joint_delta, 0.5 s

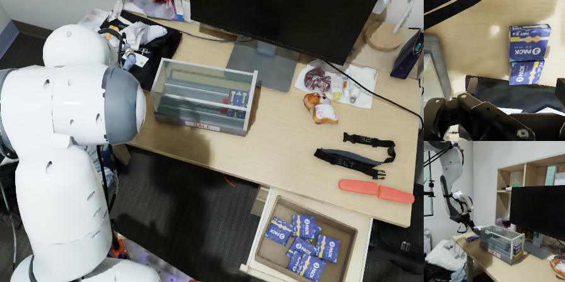R joints 17 27 9 -127 -74 173 86, 499 324 134, 37 13 -92, -22 97 5, 88. Camera 49 -212 1122, 39 17 -90, 40 -92 0

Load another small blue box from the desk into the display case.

R536561490563420477577500
